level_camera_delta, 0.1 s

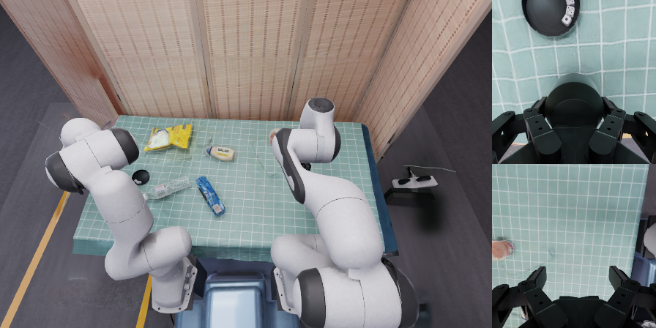R 203 883 530, 0 100 3, 0 3 -100, 85. L -661 1137 623, 1 100 1, -18 1 -98, 70. Camera 1195, 0 86 51, 100 0 0

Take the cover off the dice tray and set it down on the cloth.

L501523504499501500460
